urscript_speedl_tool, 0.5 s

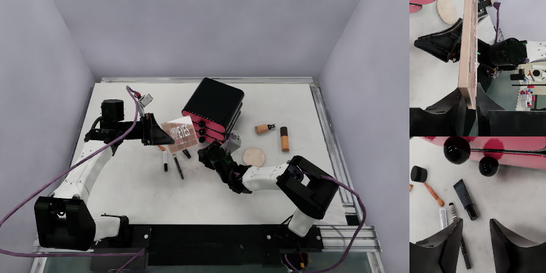R -4 887 455, -33 43 84, 74 67 -5, 31. L -116 712 415, 93 29 24, 37 -82 -44, 12. Camera 965, 0 86 51, 100 0 0

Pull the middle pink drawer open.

speedl(in_tool([0.005, -0.034, 0.006, 0.13, 0.37, 0.61]), a=5) # right
rq_move(165) # right
speedl(in_tool([0.000, 0.001, -0.001, 0.00, 0.00, 0.00]), a=5) # left
rq_move(255) # left
